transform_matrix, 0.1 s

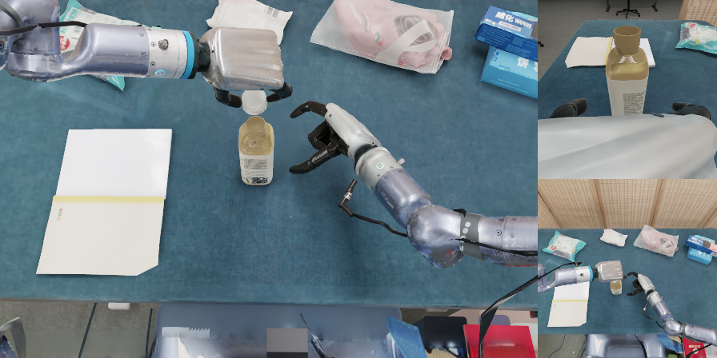R 430 -11 111, -3 91 -41, 100 3 0, 97, tips -14 73 138, -23 154 140, -30 75 97, -42 82 78, -56 78 66. L 427 57 243, -3 -5 -100, 15 -99 5, 37, tips 4 91 121, 21 124 141, 26 80 93, 40 85 77, 55 82 65. Camera 22 16 845, 42 2 -91, 4 -100 0
right matrix: -0.010 1.000 -0.028 0.430 0.412 0.030 0.911 -0.011 0.911 -0.002 -0.412 0.111; gripper: 0.097; thumb: -0.014 0.073 0.138; index: -0.023 0.154 0.140; middle: -0.030 0.075 0.097; ring: -0.042 0.082 0.078; little: -0.056 0.078 0.066
left matrix: 0.988 0.154 -0.027 0.427 0.152 -0.987 -0.053 0.057 -0.035 0.048 -0.998 0.243; gripper: 0.037; thumb: 0.004 0.091 0.121; index: 0.021 0.124 0.141; middle: 0.026 0.080 0.093; ring: 0.040 0.085 0.077; little: 0.055 0.082 0.065

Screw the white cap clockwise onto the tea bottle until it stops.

right matrix: -0.009 0.999 -0.032 0.429 0.415 0.033 0.909 -0.011 0.910 -0.005 -0.416 0.110; gripper: 0.103; thumb: -0.014 0.074 0.138; index: -0.023 0.153 0.140
left matrix: 0.991 0.136 -0.012 0.431 0.136 -0.991 -0.017 0.055 -0.014 0.016 -1.000 0.244; gripper: 0.000
